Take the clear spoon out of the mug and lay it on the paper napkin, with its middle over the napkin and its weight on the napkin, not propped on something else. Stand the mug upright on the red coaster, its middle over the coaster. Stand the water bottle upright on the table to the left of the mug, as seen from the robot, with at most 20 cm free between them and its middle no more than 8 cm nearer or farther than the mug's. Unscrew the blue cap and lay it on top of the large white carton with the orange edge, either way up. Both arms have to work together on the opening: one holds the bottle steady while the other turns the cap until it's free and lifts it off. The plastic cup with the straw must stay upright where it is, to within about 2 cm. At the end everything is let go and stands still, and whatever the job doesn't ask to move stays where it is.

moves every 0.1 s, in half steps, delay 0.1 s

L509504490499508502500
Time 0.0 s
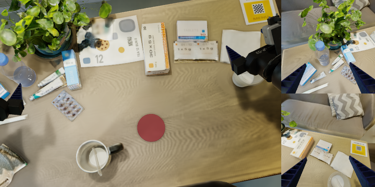C578 R568702329464557574590500543104e616674220 L411704301507558581600501491103e419689187

L518510482498516501500
L535520460494532505500
L550528444491544508500
L555536433489550509500
L560538430489556509500
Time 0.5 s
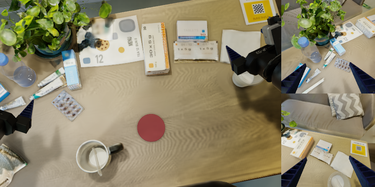C578 R568702329464557574590500543104e616674220 L423709290529563572591505459103e415685182

L562540429489556509500
L562538429489556509500
L563538427489556509500
L563538427489558509500
L565538427488558507500
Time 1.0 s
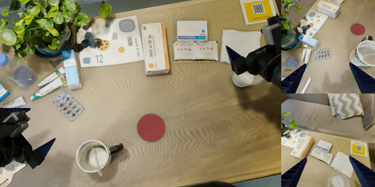C578 R568702329464557574590500543104e616674220 L440719271555572542556506417103e408678180

L566536430490558507500
L563534433491554508500e474480524
L560530436491552508500e430424534
L543522454492538506500
L523518463494526505500e455436535
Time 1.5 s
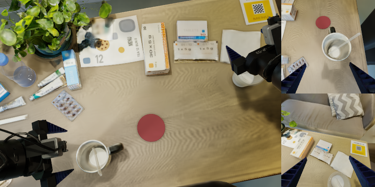C578 R568702329464557574590500543104e616674220 L455726255561579509514500401103e399669185

L513508483498514499500
L502502494501506498500
Le504506499
Le505510497
Le505510497
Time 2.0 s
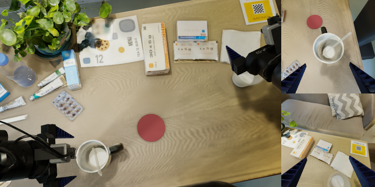C578 R568702329464557574590500543104e616674220 L456727253560580505509500400103e394662189

Le505510497
L506508500500500500500
L513516500
L529530502
L541542503
L548548501
L545548503
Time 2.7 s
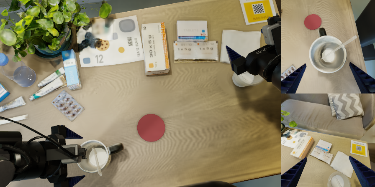C578 R568702329464557574590500543104e616674220 L463736254560580505509500400103e396667191

L533536501
L522522502e502504515
L510510503501500498460e492490514
L502504501500502500460
L500502500499500502460
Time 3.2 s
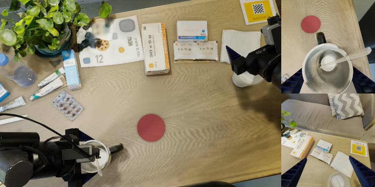C578 R568702329464557574590500543104e616674220 L469741254561579505509500400091e399670193

L498502499500500500460
L498502499500500500460
hold
hold
hold
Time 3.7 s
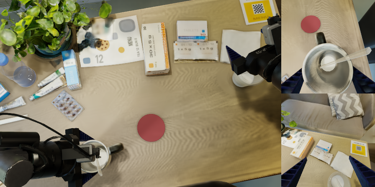C578 R568702329464557574590500543104e616674220 L469741254561579505509499400091e398670193

L500486500
L500472500
L501460502
L505456506
L505470506e487480509
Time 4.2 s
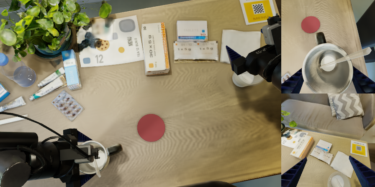C578 R568702329464557574590500543104e616674220 L468736253560580505509499400091e397668194

L507486506e491486508
L506494502
L506494502
L505492504
L505492504
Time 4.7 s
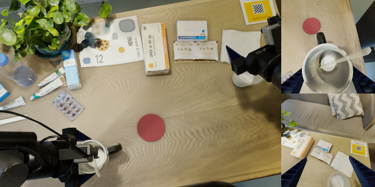C578 R568702329464557574590500543104e616674220 L468735253560580505509499400091e396666195

L503494503
L501498502
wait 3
L514500508
L528500517
L566502532
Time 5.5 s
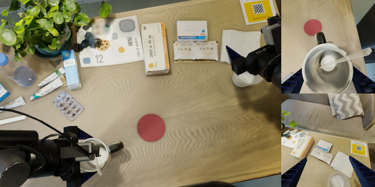C578 R568702329464557574590500543104e616674220 L471734256561579505510500400091e398669199

L591504545
L609500555
L610502557
L612504558
L609504555
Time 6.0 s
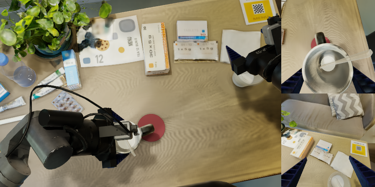C578 R568702329464557574590500543104e616674220 L497735270561579506510499400091e412679216

L587510544
L565516534
L532526518
L515526506
L502522501
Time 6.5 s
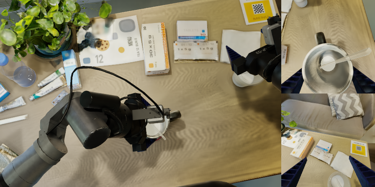C578 R568702329464557574590500543104e616674220 L511739277561579505509500400091e425684227

L503514497
L503508497
L503504497
L503504497
L503504497
L503504497
L503504497
L501504498
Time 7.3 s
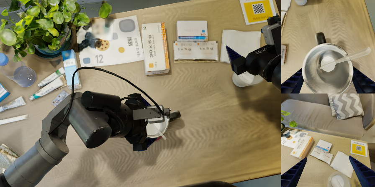C578 R568702329464557574590500543104e616674220 L511740277561579506509500400091e425684227

L499504498
L499504498
L499504498
L499504498
L499504498
L499504498
L499504498499500502514
L499504498499500502514
L487488496500500500511
L476470497
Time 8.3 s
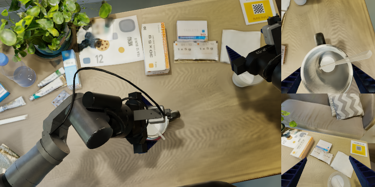C578 R568702329464557574590500543104e616674220 L511740277561579505509499400103e423683226

L448444501502498501500
L427424500502494499500
L402446513510478495500
L390474520517464490500
R489502488495500496460 L379502521518454489500
